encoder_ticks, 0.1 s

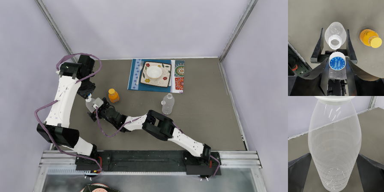R joints 69 146 99 49 12 -1, 282 325 99, 55 84 2, 84 -55 0, 85. L joints -10 90 104 -93 -26 -67, 279 305 261, 23 41 -88, 86 -50 -1, 29. Camera -141 -25 964, 50 4 -87, 1 -100 -4
2836,3712,3171,2600,2188,2034,85,1939,3074,3232,984,1750,1286,29

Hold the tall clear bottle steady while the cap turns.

2835,3730,3180,2580,2180,2035,80,1939,3074,3232,984,1750,1286,23
